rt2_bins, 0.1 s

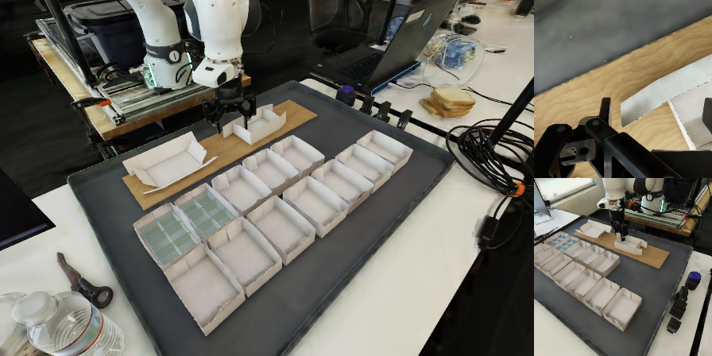R 380 -14 22, -2 1 -100, 43 90 0, 77. Camera 919 -362 469, -52 47 -72, 66 75 1

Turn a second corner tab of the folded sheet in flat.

0 128 128 128 128 128 128 32
